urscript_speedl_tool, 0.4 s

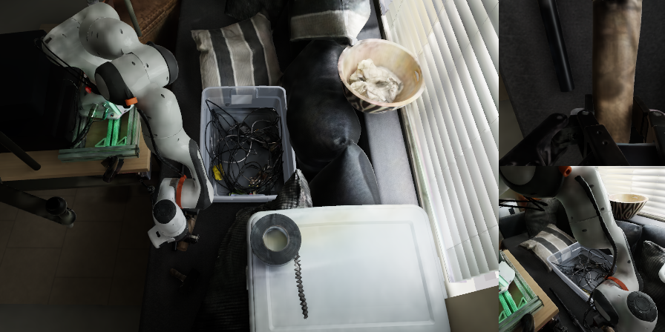R -258 1322 353, 0 100 1, 98 1 -21, 39. Camera 1128, -1 89 45, 100 1 0

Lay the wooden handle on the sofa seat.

speedl(in_tool([-0.008, -0.002, 0.114, 0.00, 0.00, 0.00]), a=5)
rq_move(255)
